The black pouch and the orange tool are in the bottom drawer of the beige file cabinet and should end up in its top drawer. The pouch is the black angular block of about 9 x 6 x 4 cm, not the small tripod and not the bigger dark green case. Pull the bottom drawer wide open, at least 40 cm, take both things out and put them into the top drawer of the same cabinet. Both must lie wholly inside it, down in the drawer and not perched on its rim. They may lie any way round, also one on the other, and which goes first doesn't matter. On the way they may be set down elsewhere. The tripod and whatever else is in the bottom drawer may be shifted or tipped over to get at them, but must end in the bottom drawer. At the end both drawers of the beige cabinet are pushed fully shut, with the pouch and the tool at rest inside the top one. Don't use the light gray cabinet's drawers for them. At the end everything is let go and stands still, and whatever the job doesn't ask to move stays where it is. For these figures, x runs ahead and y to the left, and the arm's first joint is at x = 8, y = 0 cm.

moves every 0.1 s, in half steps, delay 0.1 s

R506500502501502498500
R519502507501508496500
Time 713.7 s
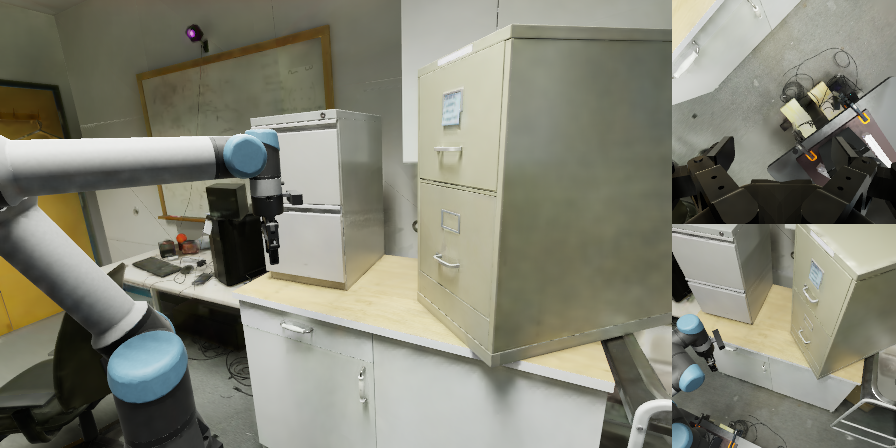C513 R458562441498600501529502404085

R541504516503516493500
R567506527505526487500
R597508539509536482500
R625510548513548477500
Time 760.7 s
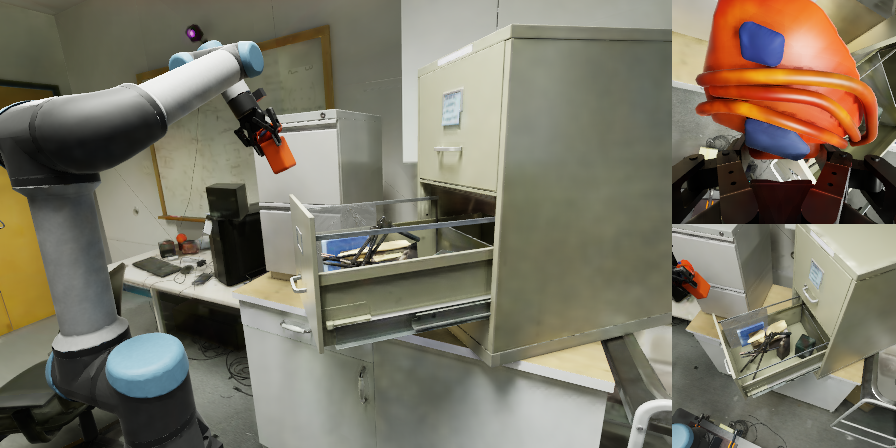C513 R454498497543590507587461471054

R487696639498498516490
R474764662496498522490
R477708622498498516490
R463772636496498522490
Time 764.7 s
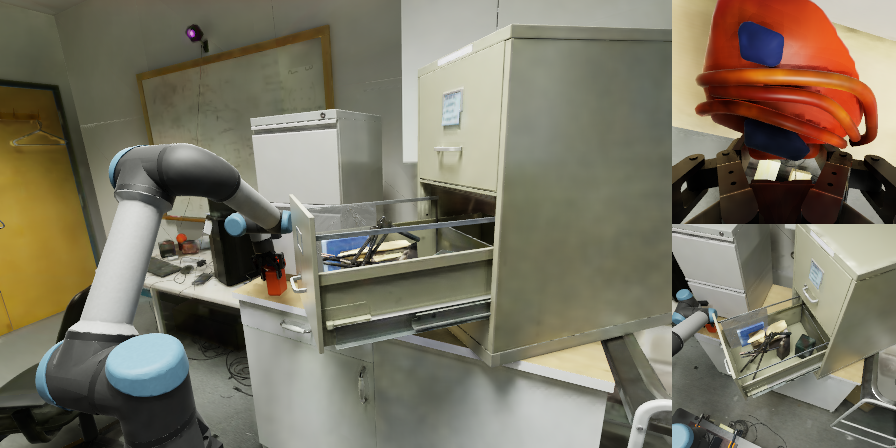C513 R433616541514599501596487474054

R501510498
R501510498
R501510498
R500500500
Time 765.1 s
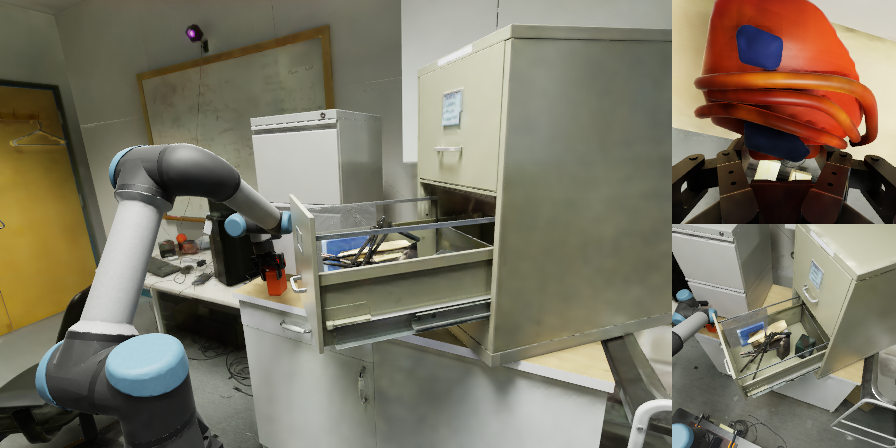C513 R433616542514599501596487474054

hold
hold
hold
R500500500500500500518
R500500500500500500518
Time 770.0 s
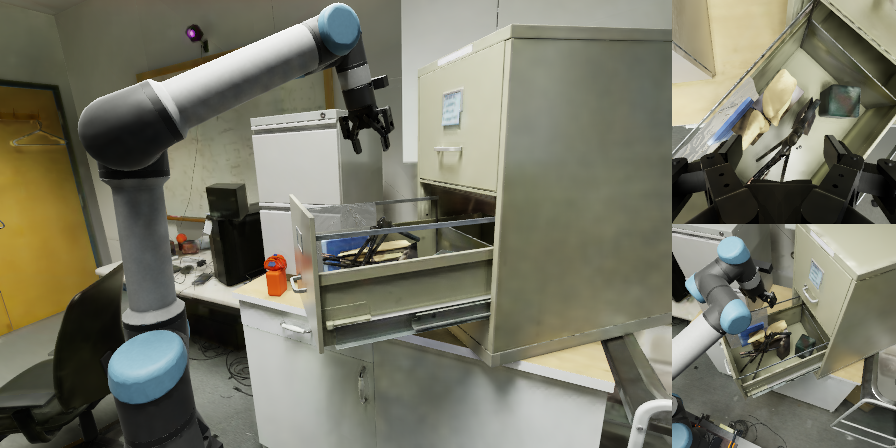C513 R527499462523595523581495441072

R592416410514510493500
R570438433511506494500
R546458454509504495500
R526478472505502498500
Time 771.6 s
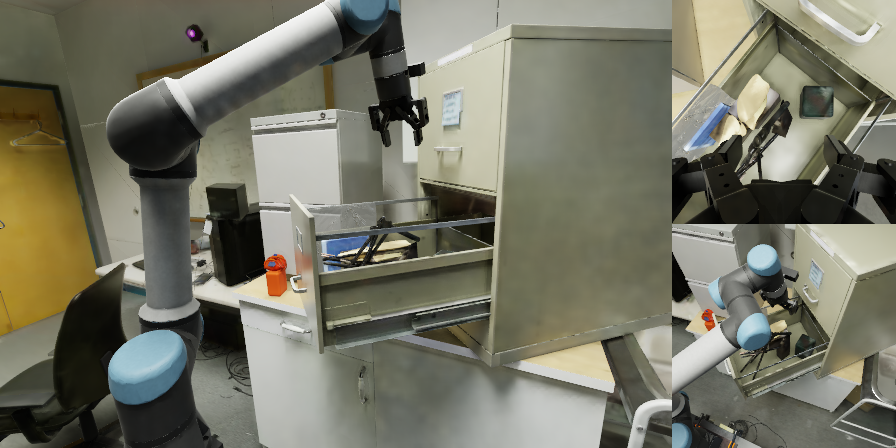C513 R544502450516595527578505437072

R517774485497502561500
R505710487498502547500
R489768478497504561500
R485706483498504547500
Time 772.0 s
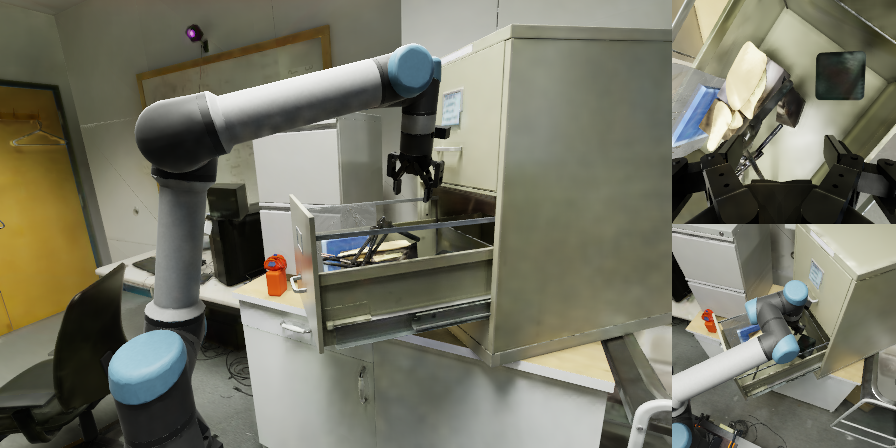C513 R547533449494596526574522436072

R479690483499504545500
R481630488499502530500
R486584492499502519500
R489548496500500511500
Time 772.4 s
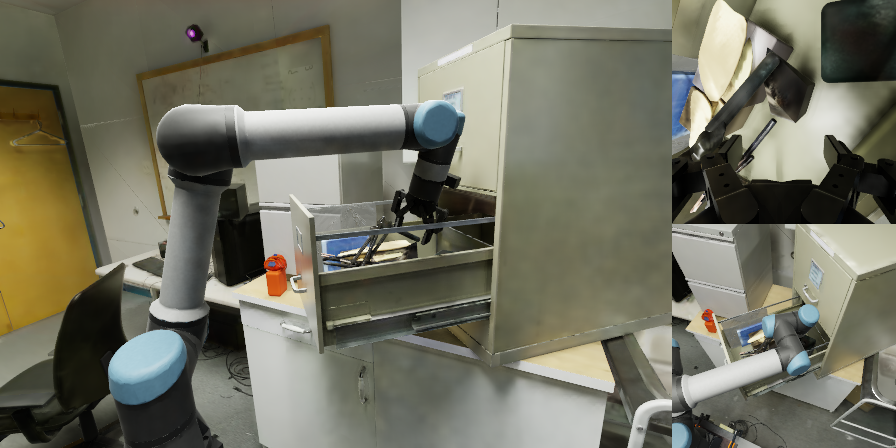C513 R545555447477594526568534435072

R494524498500500506500
R496514499
R498508499
R497506501
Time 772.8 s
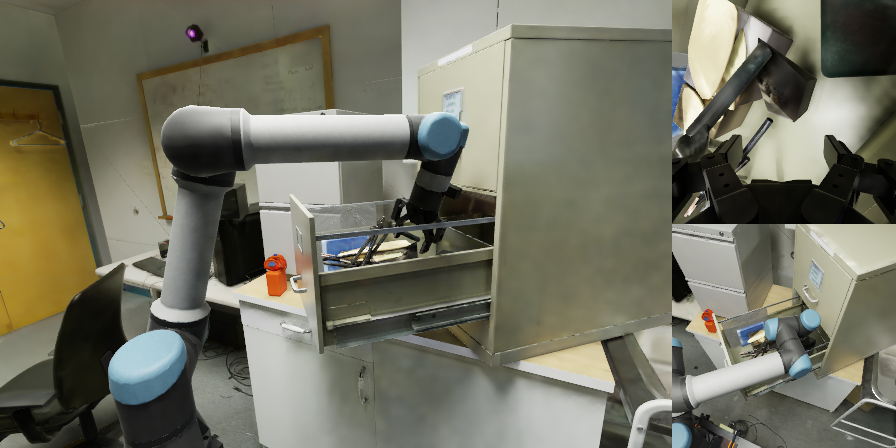C513 R545559446474593526567536435072

hold
hold
hold
hold
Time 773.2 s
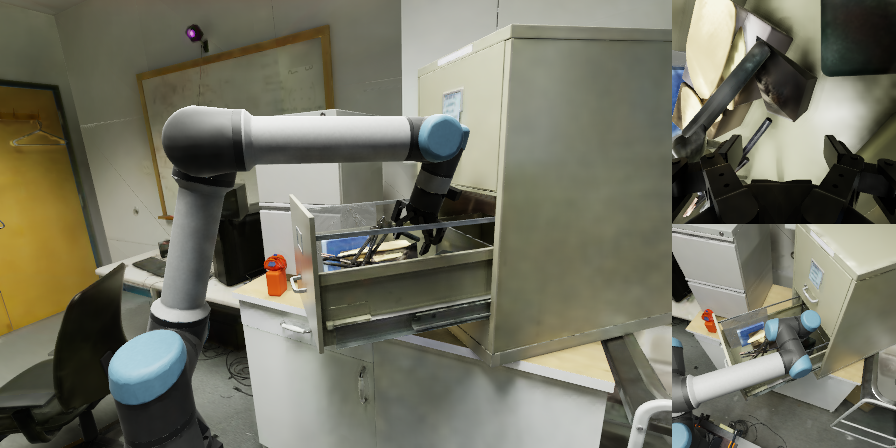C513 R544560446474593526567537435072

hold
R500506500500500500513
R502514501502502501513
R502520501502502501513
R504526501502502501513
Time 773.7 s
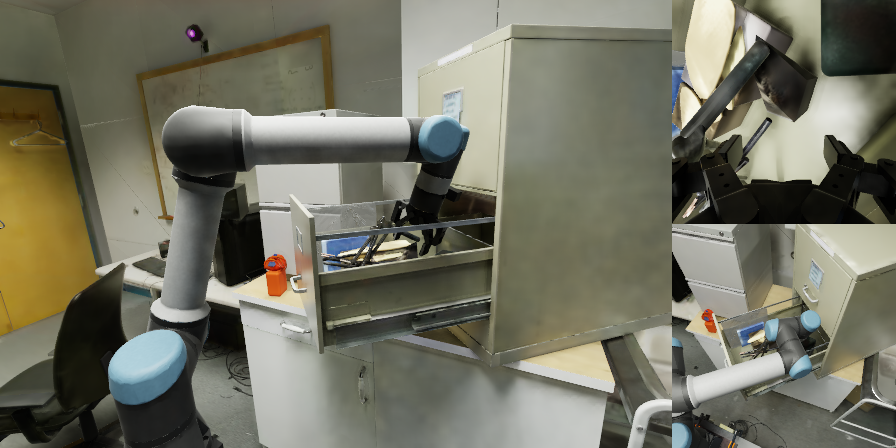C513 R544561446473593526566537435076

R504530500504504501500
R505532498
R505532498
R505534498504504501500
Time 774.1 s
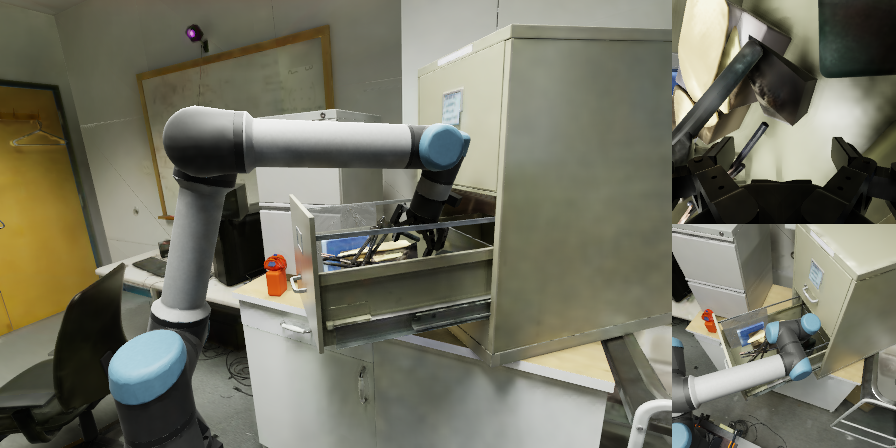C513 R544564447473592527565538435085

R505534498
R505528498
R503528499503504499500
R500526500
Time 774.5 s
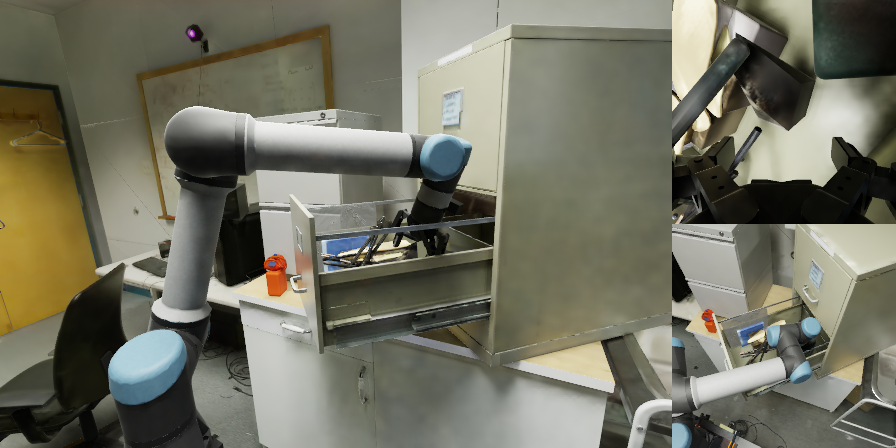C513 R545568447473592529564539434085

R499528504503506497500
R496528505503506497500
R495528507503506497500
R495526507501506496500
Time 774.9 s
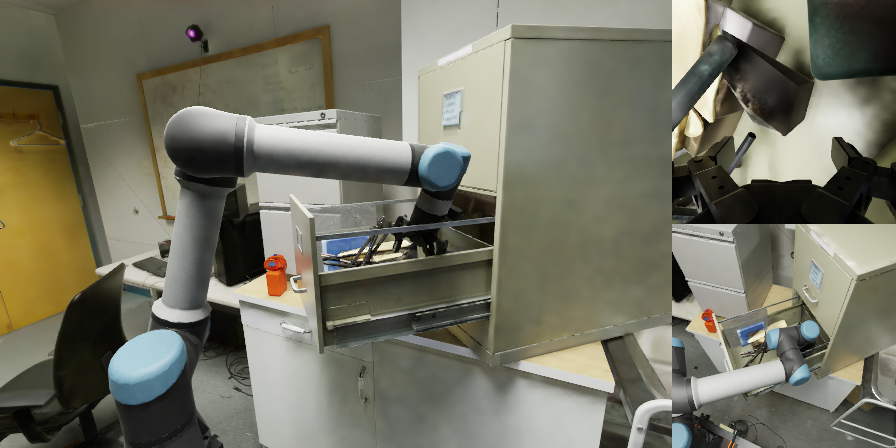C513 R544572447474592530563540434085

R493526506502506494500
R493524506502506494500
R493520506501506496500
R494518509501506496500
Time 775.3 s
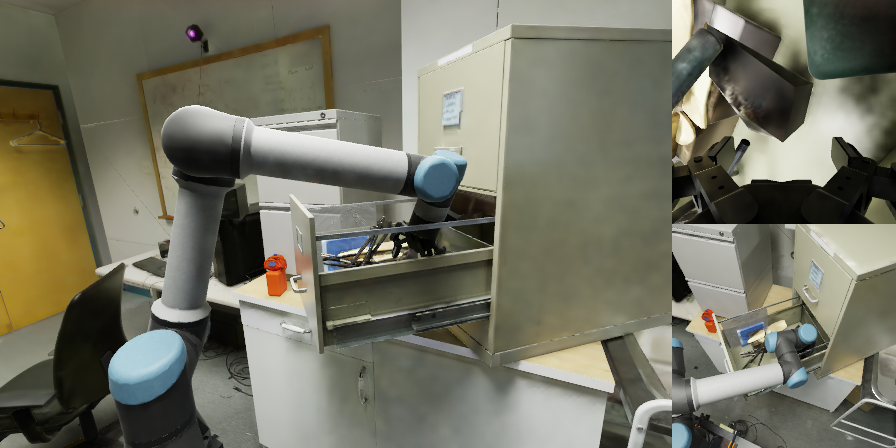C513 R544576448475592531562540432085

R493518512501506496500
R492518514502506494500
R490520515502506494500
R489520517502506494500
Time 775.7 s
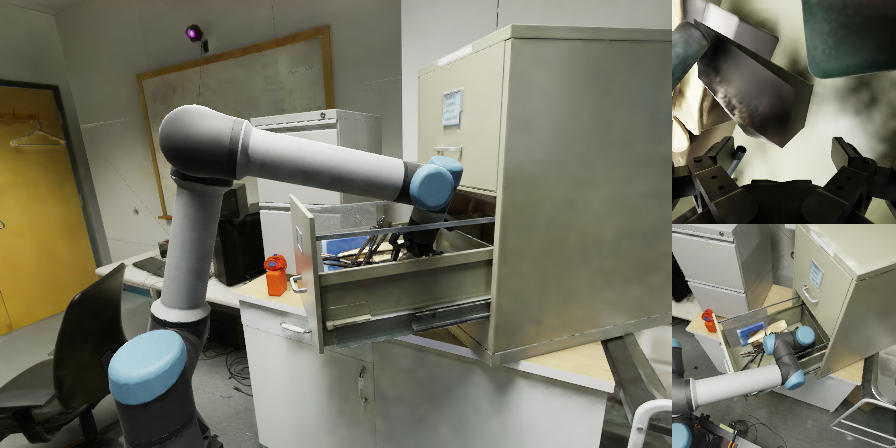C513 R543579449477592533561540431085

R489520517502506494500
R489520517502506494500
R489520517502506494500
R489518517502506494500
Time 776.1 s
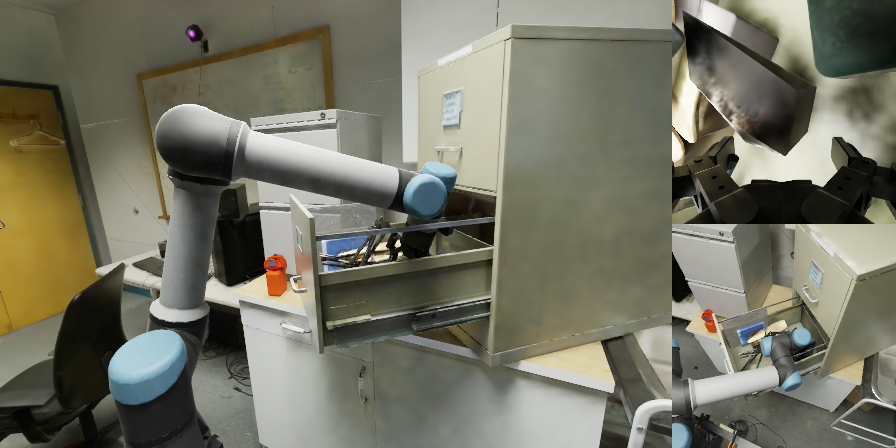C513 R542582451480592534559539430085

R493518517500506496500
R495518517495508496500
R497520518493510495500
R499522519491510496500
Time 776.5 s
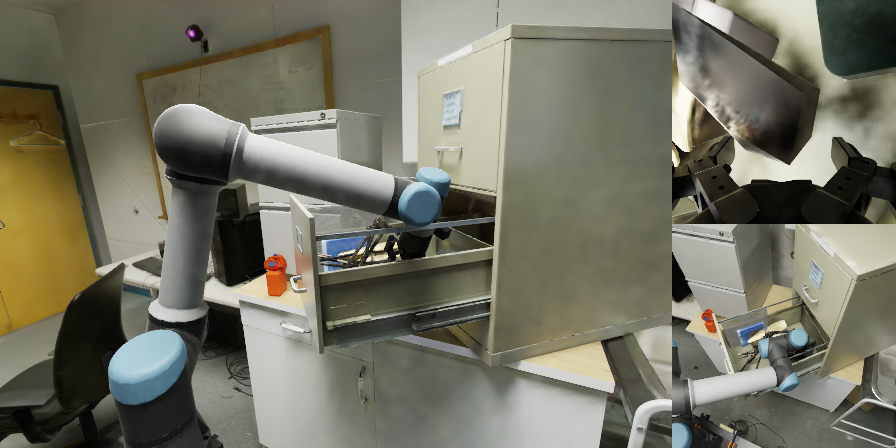C513 R541585452482592534558538428085

R499524519489510496500
R500526517488510497500
R500524517488510497500
R503520510489508496500
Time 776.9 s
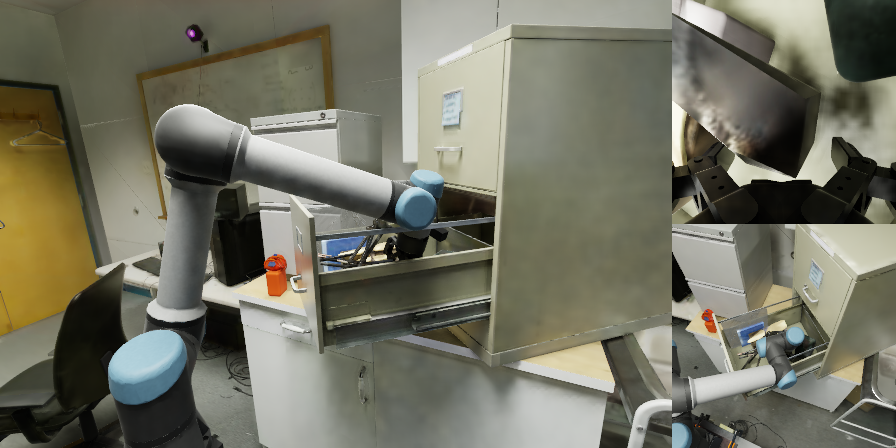C513 R541588455485594531555534424085

R505514504489506496500
R509506493487506495500
R514500486483506493500
R516496483483506493500
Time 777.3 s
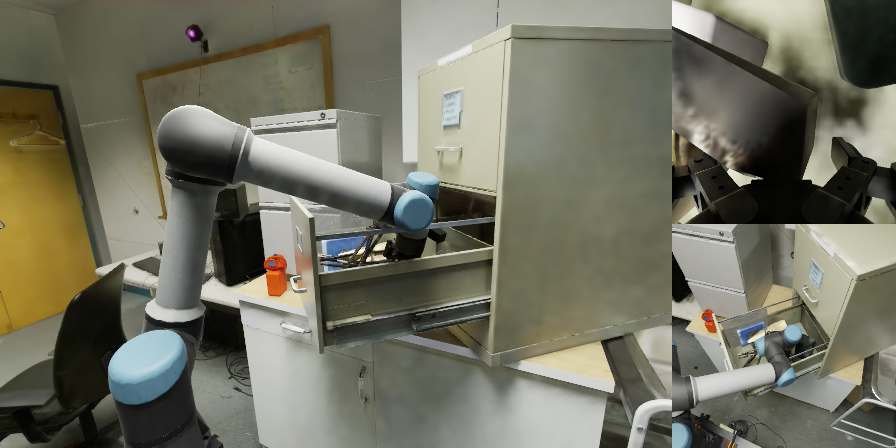C513 R541590455487595527553530421085

R519492480481506493500
R520490478480506492500
R522490478480506492500
R519490480480506492500
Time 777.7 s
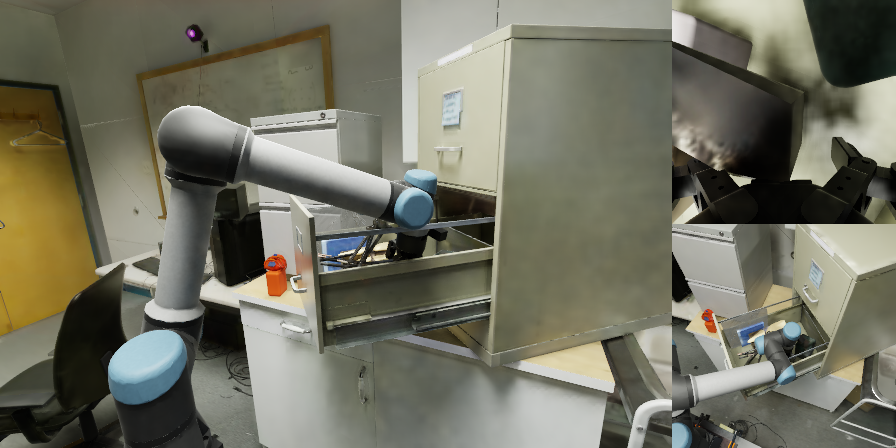C513 R543589453490597520552522417085

R518490481481506493500
R516490483483504493500
R516490483485504494500
R513492484487504495500
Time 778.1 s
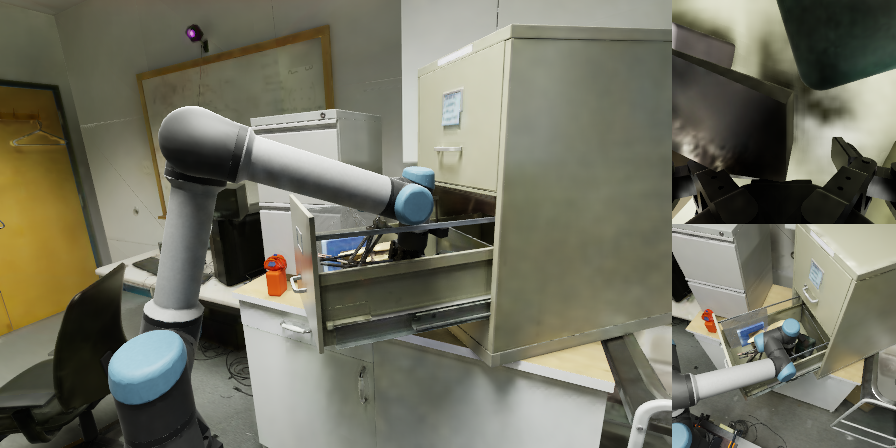C513 R545588450493599513550514415085

R512492486489504496500
R512492487491502496500
R511492489493502497500
R510492491493502497500
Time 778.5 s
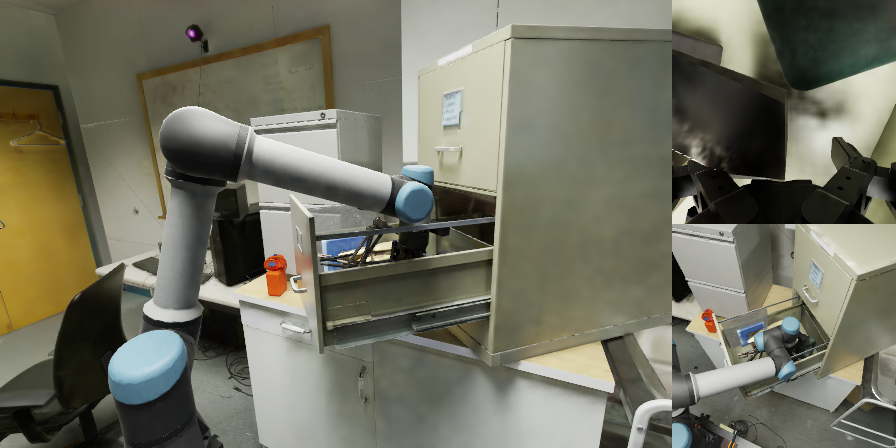C513 R546588448495600508549509413085

R508494490493502497500
R507494492493502497500
R507494492493502497500
R507494492494502498500
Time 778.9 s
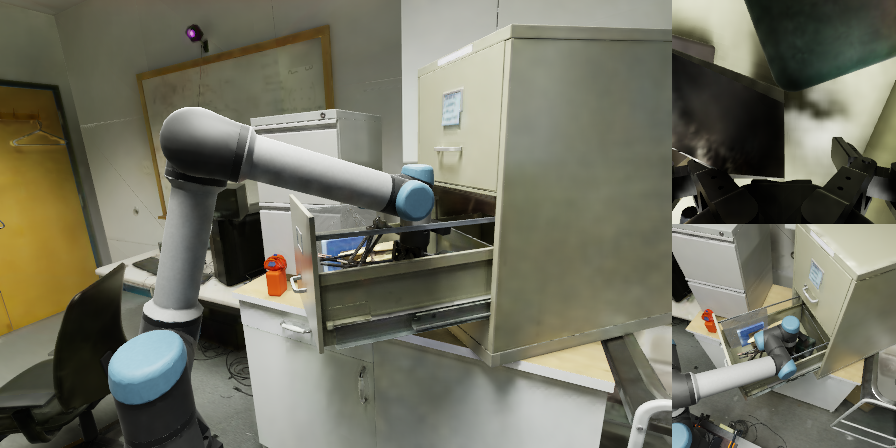C513 R547587447496600505548506413085

R507494494494500498500
R507494494495500496500
R507494494495500496500
R507494494495502496500
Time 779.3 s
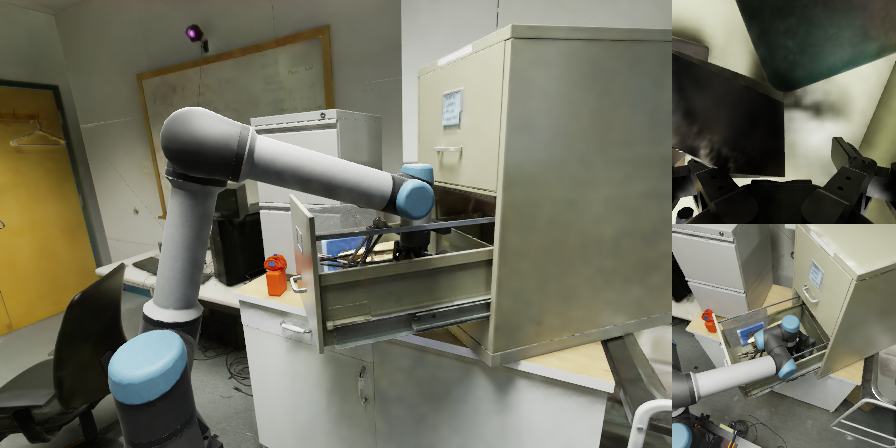C513 R547587446497600503548504412085

R507494494494502498500
R507492494494502498500
R507492494494502498500
R507492494
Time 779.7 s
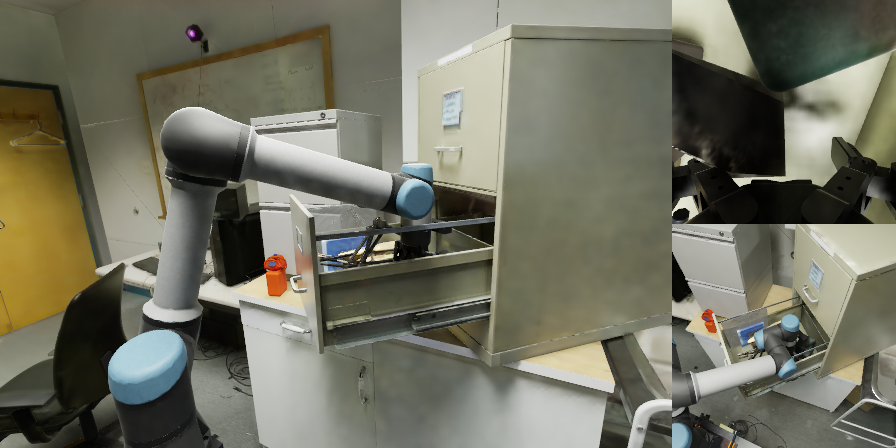C513 R548587445497600501547502412085

R506494496
R505494498
R504496500
R504496500
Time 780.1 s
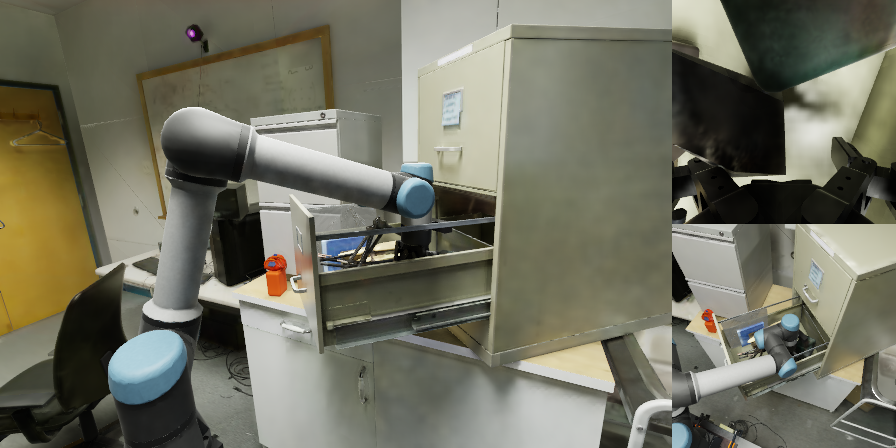C513 R548586444498600499546501411085

R504496500
hold
hold
hold
hold
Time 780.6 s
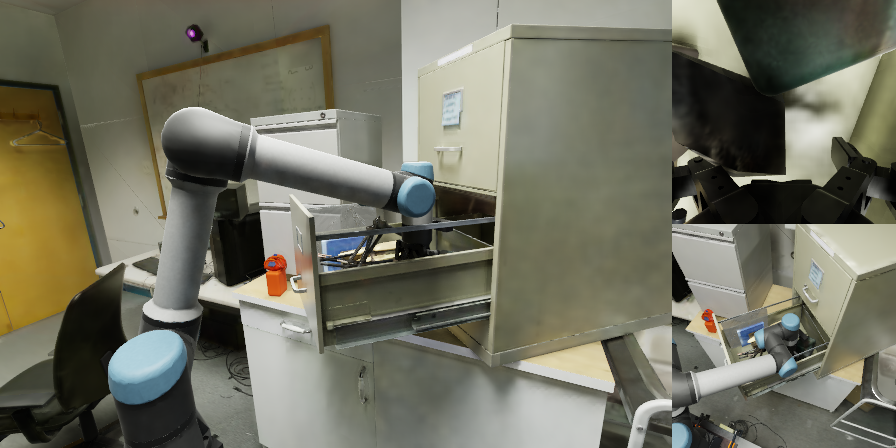C513 R549586444498600499546500411085

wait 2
R493502501498496499460
R488502502498494499460
R485502500498492499460
R483500500500490500490
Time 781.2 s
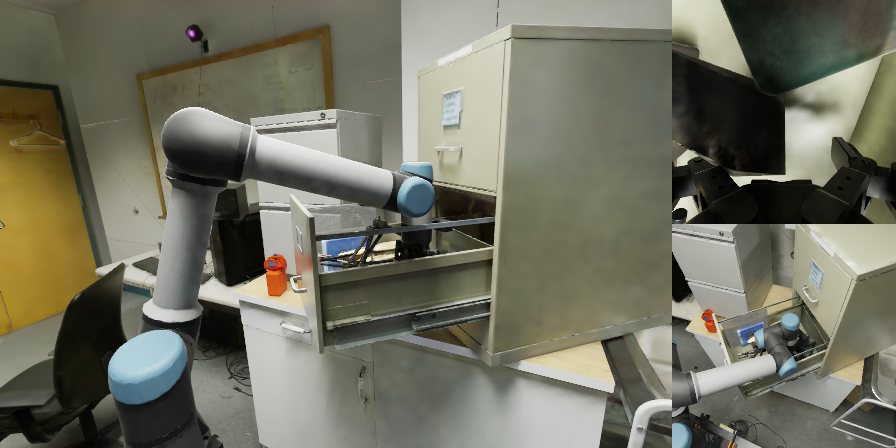C513 R548586445498600499548500412079

R485498500500492500460
R489498500501494498460
R493498501501496498460
R496496500501498498460
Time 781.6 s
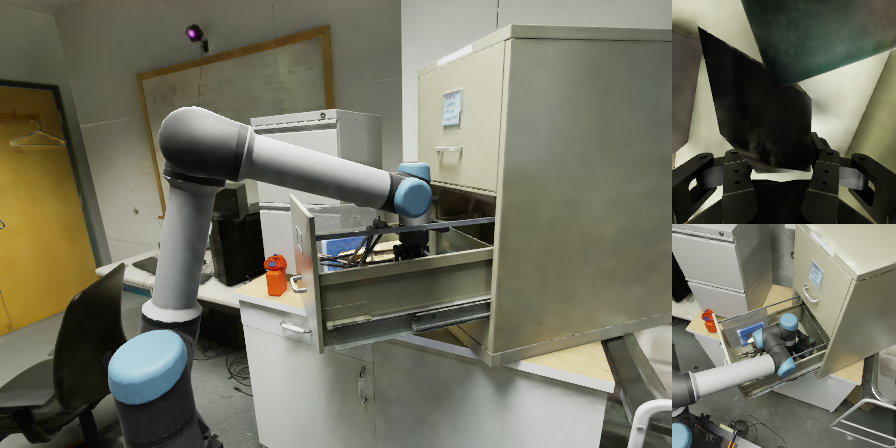C513 R547586445498600498550500414041

R496498500500498500462
R496498500500498500466
R492482493504498501466
R488466487506496502466
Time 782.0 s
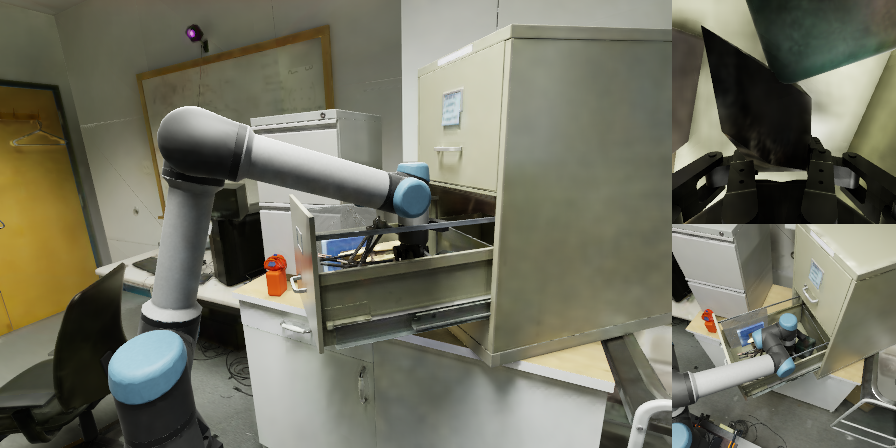C513 R547586445499600498551499414034

R490442483509496506490
R493422480510496506490
R500406483506494507490
R503396486499492508490
